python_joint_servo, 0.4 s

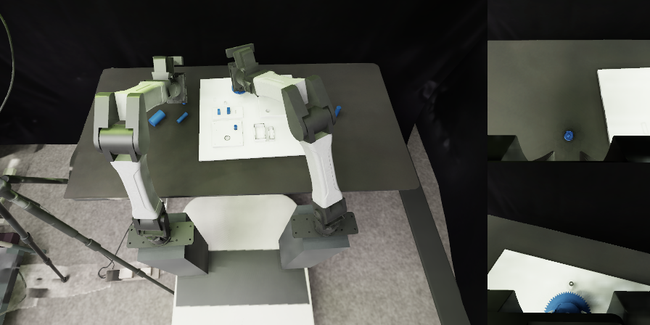R joints 25 128 94 -2 8 6, 545 -19 59, 79 22 -58, 26 -97 -1, 29. L joints -5 112 75 -7 -2 -2, 490 208 55, 70 -4 -71, -5 -100 1, 30. Camera -192 2 830, 46 -2 -89, -6 -100 -1
right.servo_j([0.432, 2.240, 1.647, -0.031, 0.131, 0.103])
right.gripper.move(0.029)
left.servo_j([-0.093, 1.960, 1.302, -0.129, -0.029, -0.035])
left.gripper.move(0.030)

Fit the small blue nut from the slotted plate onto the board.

right.servo_j([0.453, 2.275, 1.705, -0.045, 0.143, 0.118])
right.gripper.move(0.017)
left.servo_j([-0.096, 1.962, 1.302, -0.131, -0.035, -0.041])
